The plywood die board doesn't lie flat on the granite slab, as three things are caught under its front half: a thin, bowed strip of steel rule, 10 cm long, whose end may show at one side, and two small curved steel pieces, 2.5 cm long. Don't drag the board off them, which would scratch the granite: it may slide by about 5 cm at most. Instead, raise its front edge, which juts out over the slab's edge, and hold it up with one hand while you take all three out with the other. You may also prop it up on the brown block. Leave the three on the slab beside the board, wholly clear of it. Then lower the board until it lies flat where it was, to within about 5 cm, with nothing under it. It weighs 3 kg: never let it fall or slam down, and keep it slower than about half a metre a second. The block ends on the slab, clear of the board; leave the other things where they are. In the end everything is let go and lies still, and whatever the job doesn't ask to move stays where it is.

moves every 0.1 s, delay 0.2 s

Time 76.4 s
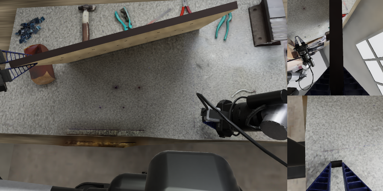C574 R536710279440579511517500598023e619626230 L410631311579547540480458589018e384622232

R562501502499515500490
R551508503499509500490
R539515502500503500490
R521515501
R507512502
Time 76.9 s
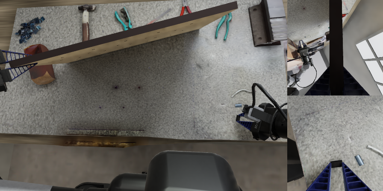C574 R564713279443579521535500594023e621623210 L410631311579547540480458589018e384622232

R501507501500500501517
R500503501500500500517
R501501502500500500513
R500500501
hold
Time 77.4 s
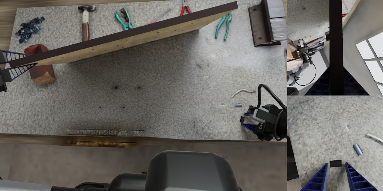C574 R566716279442579522536500593038e622626209 L410631311579547540480458589018e383622232

hold
hold
R501491500 L502502494502500501490
R501482500500501500500 L503505489504500501490
R512472502501509500500 L505510481506500502490
R523468501501515500500 L506513476508500502490
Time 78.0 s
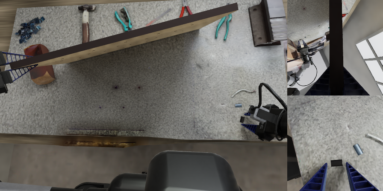C574 R566712279443579522537501593038e622627205 L411632309578547541481455587018e382623225

R524475502502514500500 L508520468511500503490
R519484501501510500500e498511478 L509525463513500503490
R510493500500504500500e500510489 L510530460514500503490
R503498502 L511532460515500503490e508539441
L511535462515500503490e512547446
